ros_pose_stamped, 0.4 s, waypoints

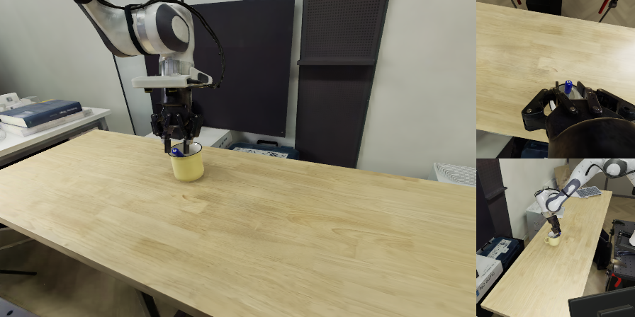R 578 33 104, -39 -4 -92, -9 100 -1, 51. Camera 87 -340 391, 81 33 -48, 34 -94 -7
pose: {position: {x: 0.5785, y: 0.0327, z: 0.1038}, orientation: {x: 0.045, y: -0.979, z: 0.014, w: 0.200}}
gripper: {position: 0.0510}

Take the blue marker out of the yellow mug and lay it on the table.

pose: {position: {x: 0.5772, y: 0.0337, z: 0.1079}, orientation: {x: 0.047, y: -0.979, z: 0.011, w: 0.196}}
gripper: {position: 0.0517}
